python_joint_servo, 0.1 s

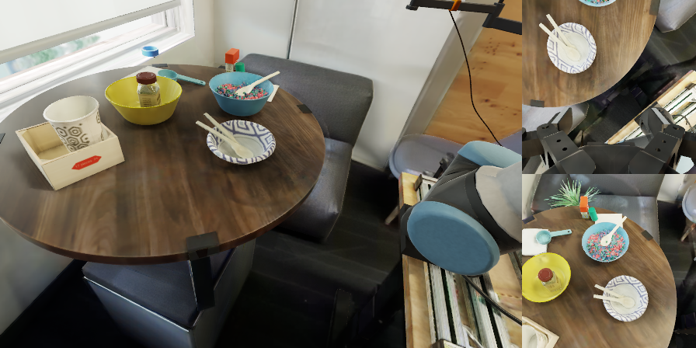R joints -205 -113 96 -72 -90 18, 332 -6 334, -3 0 -100, -68 -73 2, 85. Camera 279 500 393, 20 -72 -66, -93 -35 10
arm.servo_j([-3.574, -1.972, 1.684, -1.256, -1.576, 0.320])
arm.gripper.move(0.085)

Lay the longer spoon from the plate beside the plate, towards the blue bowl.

arm.servo_j([-3.564, -1.954, 1.697, -1.299, -1.575, 0.297])
